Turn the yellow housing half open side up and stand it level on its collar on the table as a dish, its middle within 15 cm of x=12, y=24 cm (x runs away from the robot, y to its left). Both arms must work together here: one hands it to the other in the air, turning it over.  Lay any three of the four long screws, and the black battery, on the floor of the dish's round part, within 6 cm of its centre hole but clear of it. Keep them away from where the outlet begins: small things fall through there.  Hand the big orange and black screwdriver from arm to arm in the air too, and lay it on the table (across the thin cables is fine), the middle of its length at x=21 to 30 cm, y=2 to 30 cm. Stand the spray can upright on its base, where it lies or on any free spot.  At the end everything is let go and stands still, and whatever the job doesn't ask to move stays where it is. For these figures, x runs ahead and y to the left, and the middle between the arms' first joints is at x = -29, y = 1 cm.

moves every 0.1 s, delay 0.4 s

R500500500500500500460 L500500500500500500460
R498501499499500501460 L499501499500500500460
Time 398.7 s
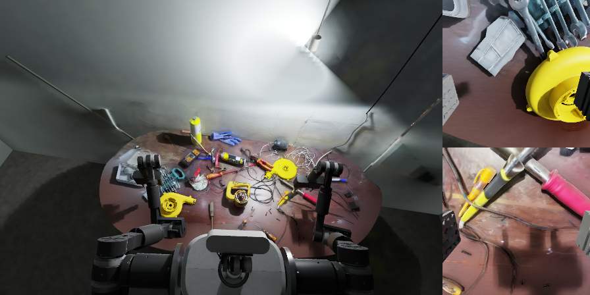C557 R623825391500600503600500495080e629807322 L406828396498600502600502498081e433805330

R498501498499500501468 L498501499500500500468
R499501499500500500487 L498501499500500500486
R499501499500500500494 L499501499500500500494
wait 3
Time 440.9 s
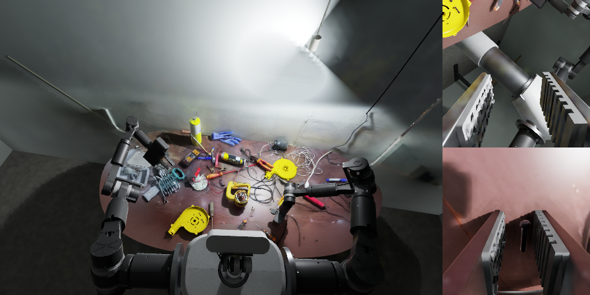C557 R590861358500600499554500584019e655732358 L440782403573530438559426533032e380762363

R500500500500500500487
hold
hold
hold
hold
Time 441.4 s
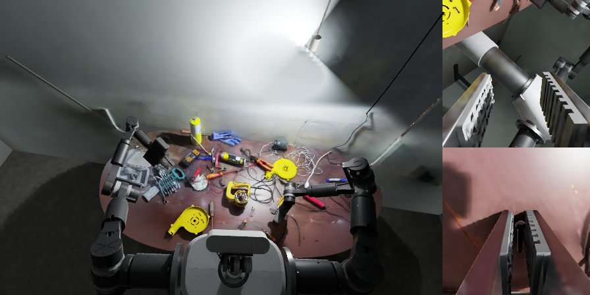C557 R590861358500600499554500584005e655731358 L440782403573530438559426533032e380762363

R500500500500500500506
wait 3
R500484502e504488499
R500449503e511463497
R500425503e516445493
R500436503e514452491
R500470504e507477495
R500493504
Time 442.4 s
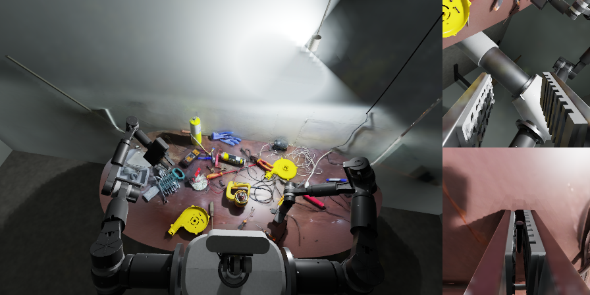C557 R590848358501600498554501584005e657724357 L440782403573530438559426533032e380762363

hold
hold
hold
R495501502501498500500e497503502
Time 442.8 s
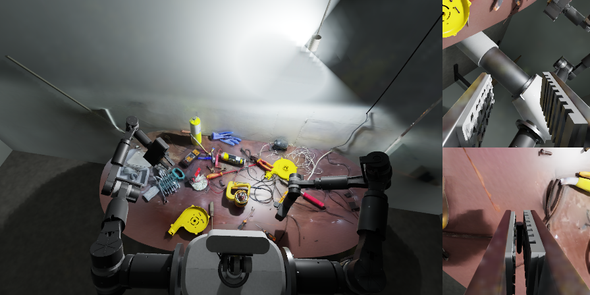C557 R589836360500600500554500584005e659714355 L440782403573530438559426533032e380762363

R480506508502492501500e486512507
R458512513503483502500e471524514
R435517515505477502500e455537518
R414519512505473503500e442548518
R397519504505471505500e433556513
R383516493505471507500e425562505
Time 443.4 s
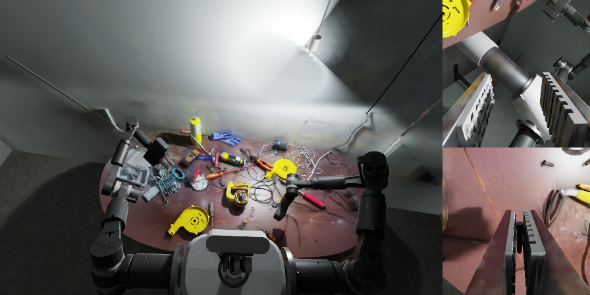C557 R582838363499600503543498590005e652720358 L440782403573530438559426533032e380762363

R376511480503472507500e420564495
R376505470502474507500e418562485
R383499462501477508500e421556476
R397495457499481507500e428548470
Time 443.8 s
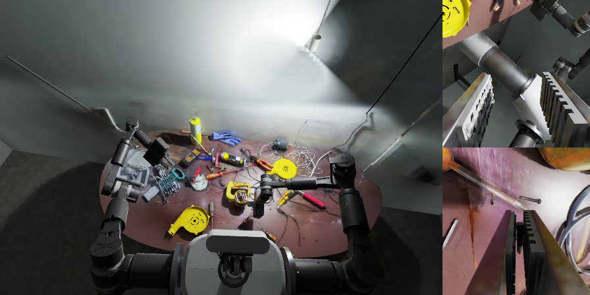C557 R542845369491599511502489599005e628740363 L440782403573530438559426533032e380762363

R412491455498485506500e436538467
R428489458497488505500e446528468
R449490466497491504500e461518475
R470493478498495502500e477511484
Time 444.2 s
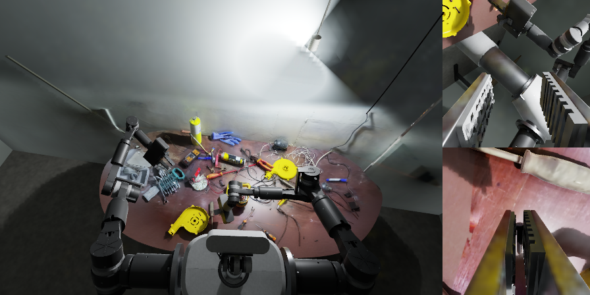C557 R495846359479597510468483593005e598761358 L440782403573530438559426533032e380762363

R488497491e490504493
R497499497
hold
hold
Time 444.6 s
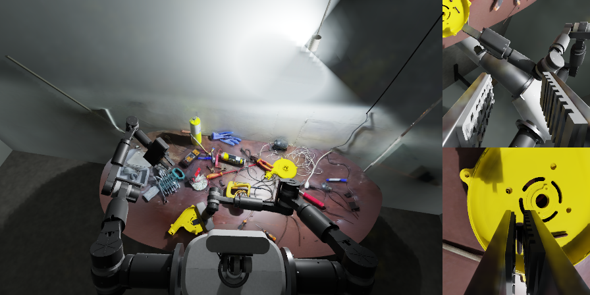C557 R472841346473596504456484588005e580771348 L440782403573530438559426533032e380762363

hold
R499512499e500505497
R499533496e500515490
R501537494e500517489
R501520495e500509494
R501505498
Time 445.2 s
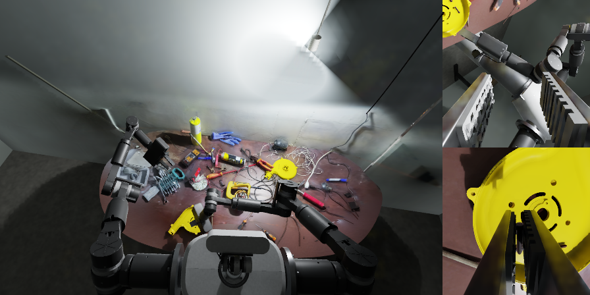C557 R472843346473596504456484588005e578773347 L440782403573530438559426533032e380762363

hold
hold
hold
R500500499500500500514
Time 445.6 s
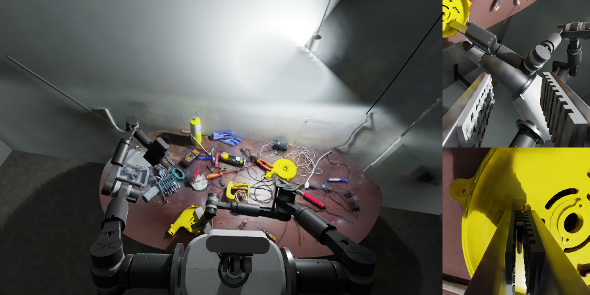C557 R472853345473596504456484589005e578777344 L440782403573530438559426533032e380762363

R500500500500500500513
R500500500500500500505
hold
hold
hold
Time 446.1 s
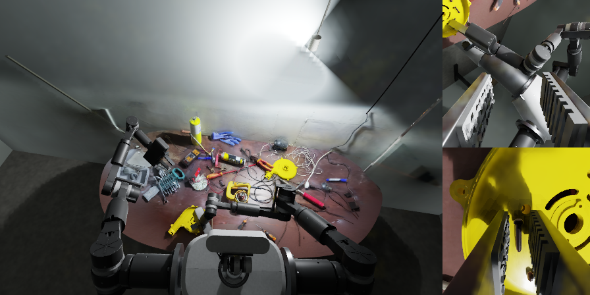C557 R472853345473596504456484589019e578777344 L440782403573530438559426533032e380762363

R500494500
R500488500
R499486500
R499490501
R500489501500500500514e501503498
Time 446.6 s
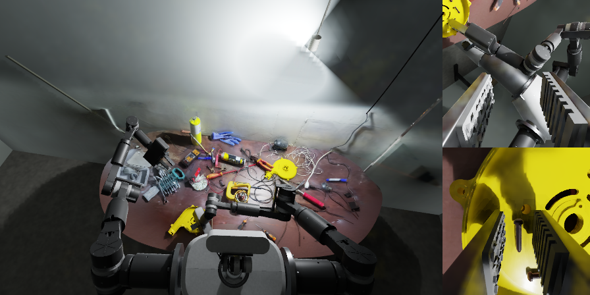C557 R473852345474596504456485589019e578776344 L440782403573530438559426533032e380762363

R500487500500500500514e501503498
R499485499
R500486500
R499486501
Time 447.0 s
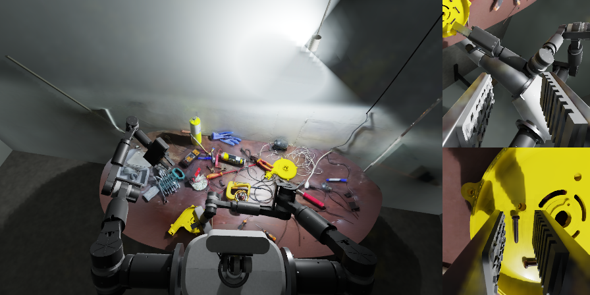C557 R473847346474596504456484588028e578775345 L440782403573530438559426533032e380762363

R499485501
R500485501500500500514
R500485501500500500514
R499485500500500501505e500500500
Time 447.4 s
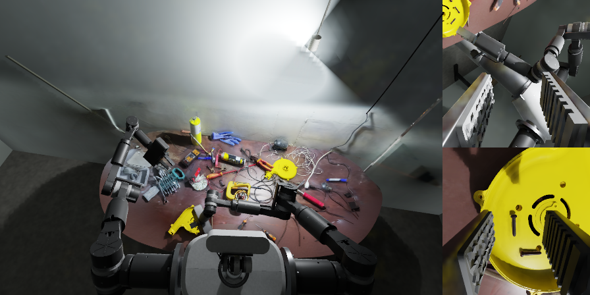C557 R472841345474596503456485588033e578774346 L440782403573530438559426533032e380762363

R499485500e499501499
R499492499
R500498500
hold
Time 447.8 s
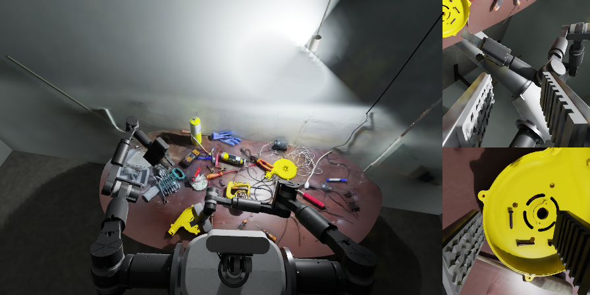C557 R472835345473596504456484588047e578772347 L440782403573530438559426533032e380762363

hold
hold
R504502502499499499500e503500501
R517507505498497499500e514503504
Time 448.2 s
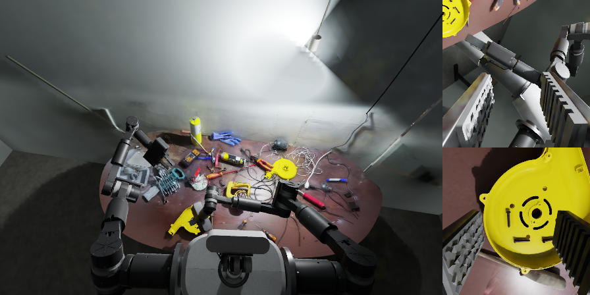C557 R472833345473596503456484588047e580773347 L440782403573530438559426533032e380762363

R533513510496494498500e531507508
R549518515494490498500e545509511
R562520517493489499500e558509512
R571519517492489500500e567508510
R576515516492488501500e571506506
R575511514493488502500e571503502
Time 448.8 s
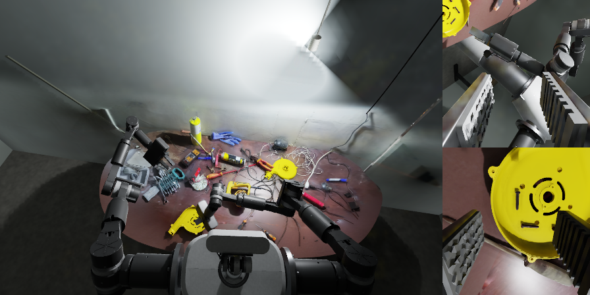C557 R484837347475597495446490584047e590774349 L440782403573530438559426533032e380762363

R572506510493490504500e569500498
R566502507494491504500e565497495
R557500506496493504500e554495493
R542498503497495504500e541495493
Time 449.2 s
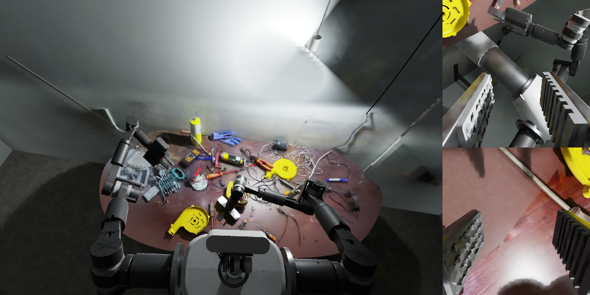C557 R513843351474594479430497571047e616777351 L440782403573530438559426533032e380762363

R526499502498498502500e525497495
R511500502e510499498
R502500500
hold
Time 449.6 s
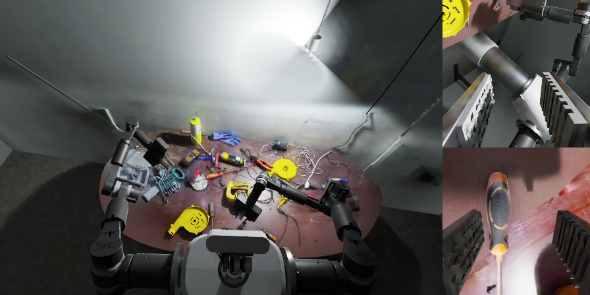C557 R538843352471590468422497562047e637776348 L440782403573530438559426533032e380762363

hold
hold
L502504500500500501500e501501500
L510514500498499506500e506503501
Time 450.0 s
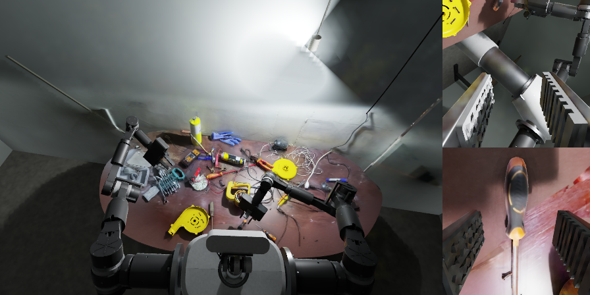C557 R539843352471590468422497563047e642775347 L440783403573531438559427533032e381762363

L519527500496499513500e514505503
L527539499495500519500e522506506
L534548499494499523500e528508507
L539556498496498527500e534510506
L540560498499498530500e537511505
L541561499502498531500e541509505
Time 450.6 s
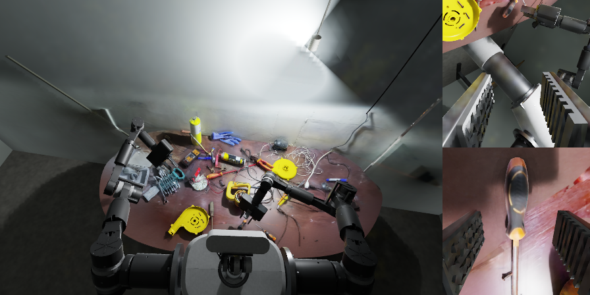C557 R539843352471590468422497563047e642775347 L446793403567541438571440537033e386764364

L543558501505498531500e545509504
L543553503510497529500e547509501
L544545507514497526500e545509499
L545537510516497522500e546506498
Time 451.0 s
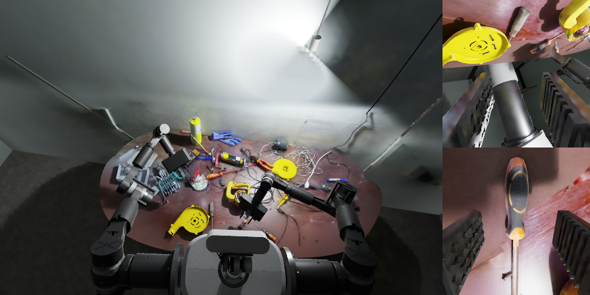C557 R539843352471590468422497563047e642775347 L462818404546567441588477543033e400767366

L548527513518498519500e546504496
L548518514519498515500e543503495
L549509514519499510500e537502494
L546503513518499507500e532502494
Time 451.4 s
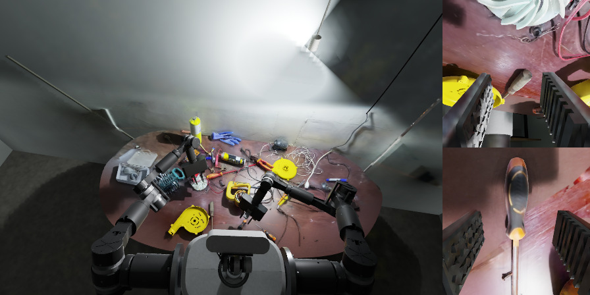C557 R539843352471590468422497563047e642775347 L478839408517590461588504548033e418770365

L540498510515500504500e525501494
L531497507511501502500e518501495
L518498503506500501500e510501497
L507499500e503501499
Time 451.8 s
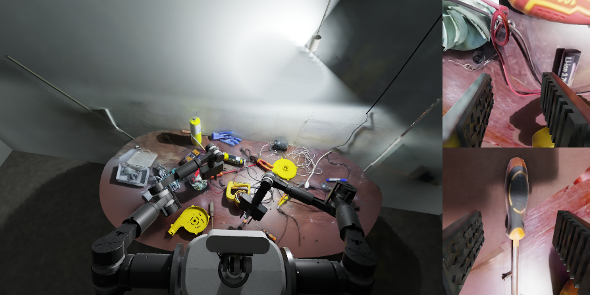C557 R539843352471590468422497563047e642775347 L497844415502599489585504553033e433771363

hold
hold
hold
hold
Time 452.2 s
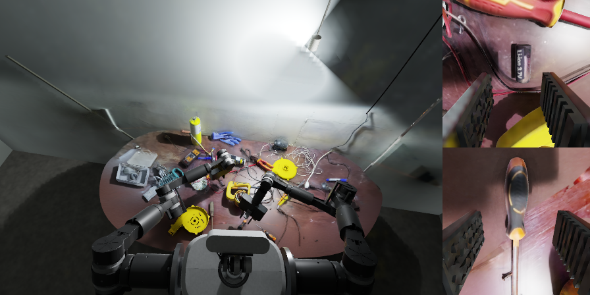C557 R539843352471590468422497563047e642775347 L506843416500600500585500553033e440771361

L502511501e503503498
L506535501500499499500e512505494
L506551499e518506491
L503543497500499501500e517505491
L502519497e510502496
L502504498
hold
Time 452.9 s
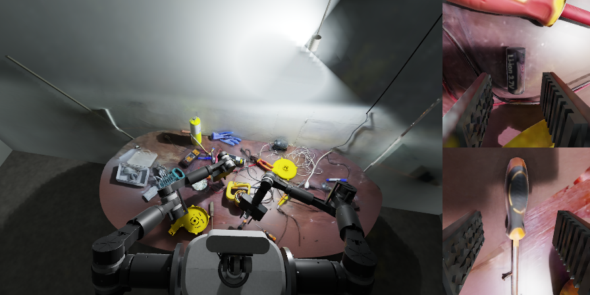C557 R539843352471590468422497563047e642775347 L507857417501600501584499554033e443773359

hold
hold
L500499500500500500478
L500500500500500500478
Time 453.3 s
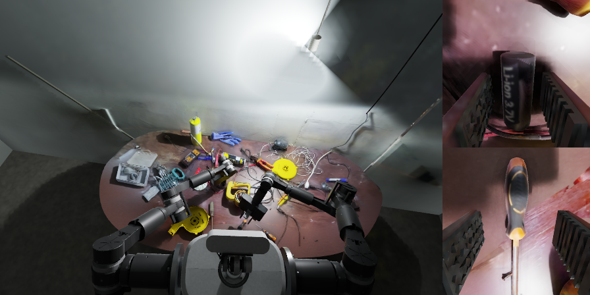C557 R539843352471590468422497563047e642775347 L508860416501600501584499554033e446774358

L500500500500500500491
L499500500499500500492
L500500500500500500492
L500500500500500500492
hold
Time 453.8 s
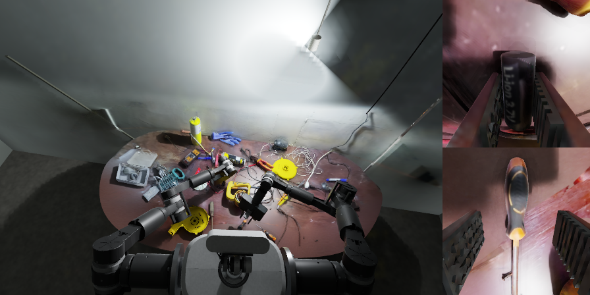C557 R539843352471590468422497563047e642775347 L508860416501600501584499554019e446774358

hold
hold
hold
L500482503e496496504
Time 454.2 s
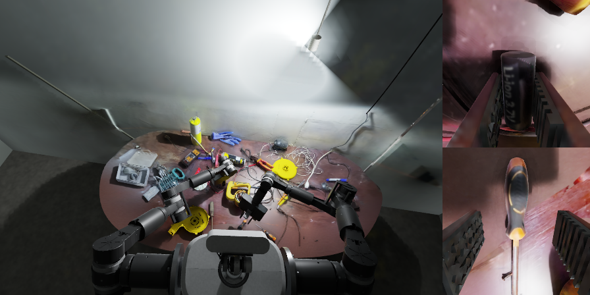C557 R539843352471590468422497563047e642775347 L508860416500600501584499554018e446773358

L499448507e488488511
L498440508e487485513
L498470507e492492507
L499493504
hold
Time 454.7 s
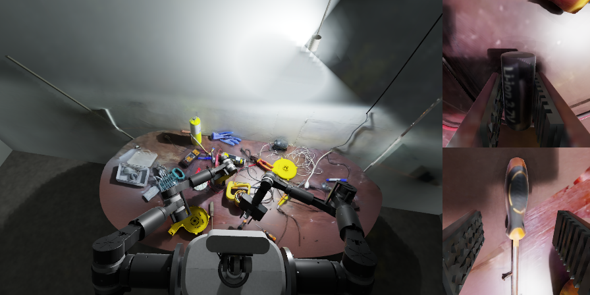C557 R539843352471590468422497563047e642775347 L508851416500600499584501554018e445772359

hold
hold
L499500499500501500490e498502500
L498501496500504500490e495505499
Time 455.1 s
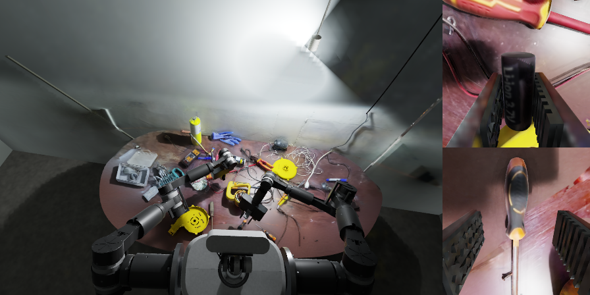C557 R539843352471590468422497563047e642775347 L508843418500600501584500554018e443769362

L496502493499508499490e492508498
L493503489498512499490e488511497
L491503486498515499490e485514496
L488504483498518499490e481517495
L486504480498521498490e478520493
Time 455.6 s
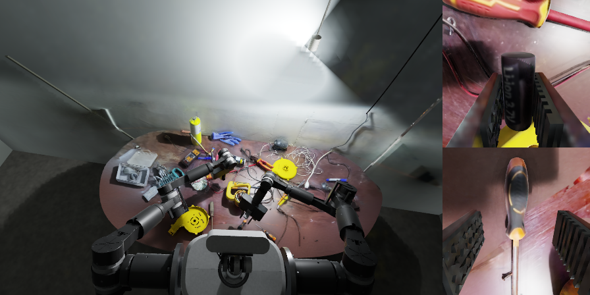C557 R539843352471590468422497563047e642775347 L507843416501600500589499546018e440771361

L484504477498523498490e476521491
L481504474498524498490e474522490
L478503472498526498490e472523488
L476502470498528497490e471523486
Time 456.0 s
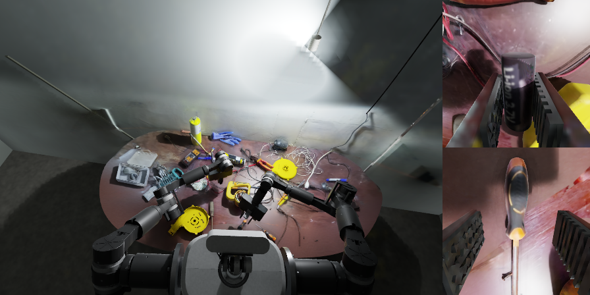C557 R539843352471590468422497563047e642775347 L503843410502600497597499522018e434777359

L475502468498528497490e470522485
L473501467499528497490e470521484
L473499467499528497490e470520483
L471498466499528497490e471518482
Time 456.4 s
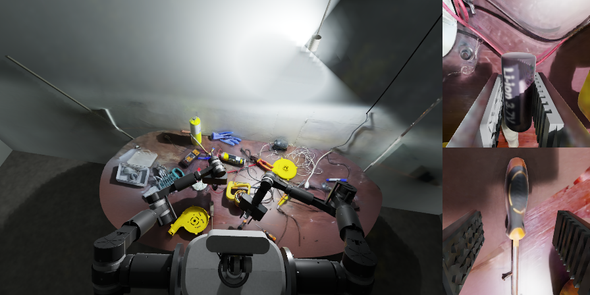C557 R539843352471590468422497563047e642775347 L494844399503600493598495482018e423786355

L472497466499528497490e472516482
L472497467499526498490e473514482
L473496469499524498490e475513483
L475495471500522497490e476511483
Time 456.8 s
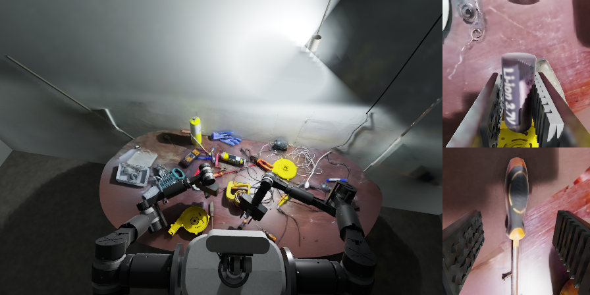C557 R539843352471590468422497563047e642775347 L483843386504599490581491442018e411794349

L477495474500520497490e478509484
L480496478500517498490e483507487
L484497481500513499490e486505490
L488498486499509499490e490503493
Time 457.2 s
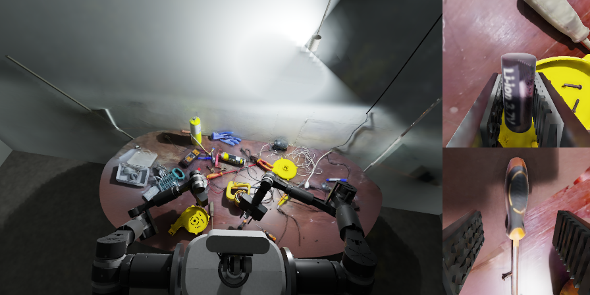C557 R539843352471590468422497563047e642775347 L472840373503599488553488416018e401799343

L493498492500506500490e495502496
L497499497e498501498
hold
hold
